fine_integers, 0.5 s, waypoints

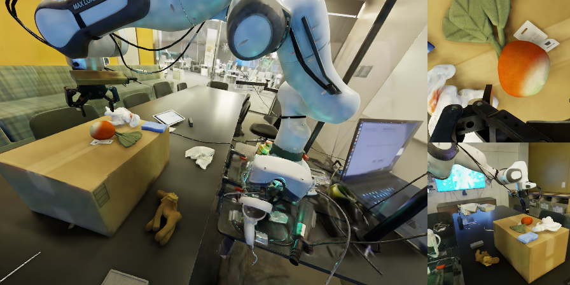R 747 186 373, 11 -4 -99, 35 94 0, 84. Camera 198 563 625, 17 -84 -52, -95 -28 15
74659,18634,37291,5407,29726,-339,8438

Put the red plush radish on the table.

75742,18297,29386,4627,29853,-301,8439
